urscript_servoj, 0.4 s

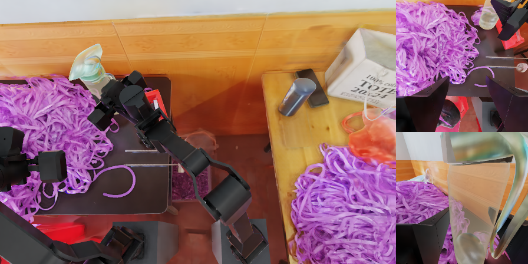R joints 40 113 71 33 -11 -2, 420 236 193, 61 77 -16, 78 -62 0, 53. L joints 54 76 90 -87 21 49, 194 328 259, 44 0 -90, 3 -100 1, 56. Camera 42 -37 815, 36 0 -93, -2 -100 -1
servoj([0.7041, 1.9776, 1.2406, 0.5721, -0.1942, -0.0322]) # right
rq_move(97) # right
servoj([0.9479, 1.3335, 1.5628, -1.5206, 0.3709, 0.8620]) # left
rq_move(89) # left

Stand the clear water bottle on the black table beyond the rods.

servoj([0.7051, 2.0306, 1.2010, 0.6639, -0.1891, -0.0298]) # right
rq_move(139) # right
rq_move(87) # left
